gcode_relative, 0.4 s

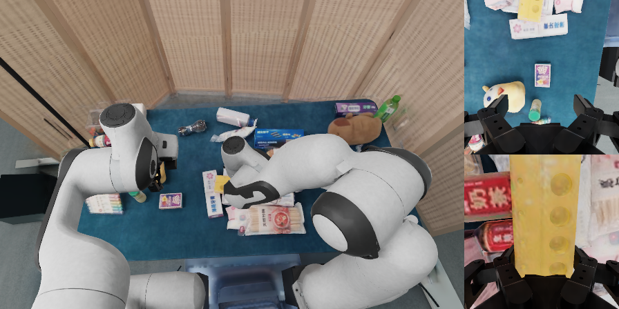R 376 -7 69, -3 -9 -100, -98 17 1, 66. L 341 256 322, 4 1 -100, -100 -2 -4, 85. Camera 8 39 1064, 46 -1 -89, -6 -100 -2

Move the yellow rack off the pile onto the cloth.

T1 G91 G1 X0.0 Y-5.5 Z29.4 A0.0 B0.0 C0.0 S25.9
